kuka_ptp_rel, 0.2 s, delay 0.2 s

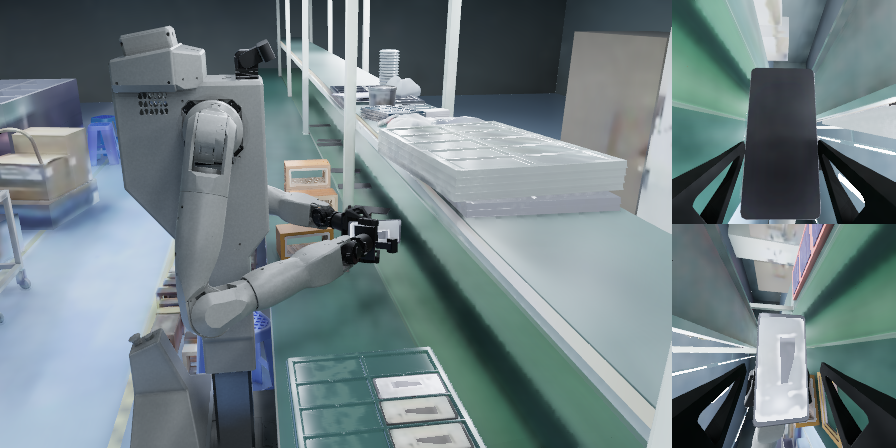R joints 10 -23 21 116 -105 -27 -13, 471 6 210, 58 80 -12, 0 -15 -99, 90. L joints -10 42 -25 -114 119 21 7, 458 70 202, 57 -82 0, 0 0 100, 85. Camera 89 -1682 882, 14 93 -34, 99 -15 0

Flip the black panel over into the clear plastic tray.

R: PTP_REL {A1 -0.06, A2 -0.01, A3 -0.03, A4 -0.02, A5 -0.03, A6 0.02, A7 -0.06}
R: GRIP(90.0)
L: PTP_REL {A1 0.08, A2 0.26, A3 -0.01, A4 -0.11, A5 0.23, A6 0.09, A7 -0.25}
L: GRIP(77.9)
